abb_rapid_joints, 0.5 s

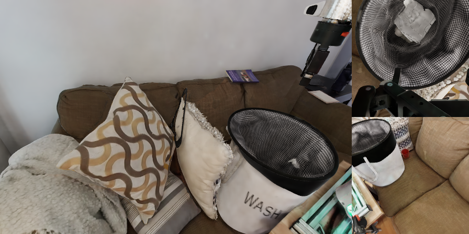R joints -9 -51 23 -147 18 100 -22, 296 116 672, 2 2 -100, -42 91 1, 88. Camera 77 738 857, 69 -46 -56, -52 -85 7
MoveAbsJ [-9.1,-50.9,22.5,-146.9,18.5,100.0,-22.3], vmax, fine, tool0;
g_MoveTo 88.0;

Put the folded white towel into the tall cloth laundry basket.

MoveAbsJ [-9.3,-51.0,22.2,-146.0,17.0,98.0,-22.3], vmax, fine, tool0;
g_MoveTo 87.4;
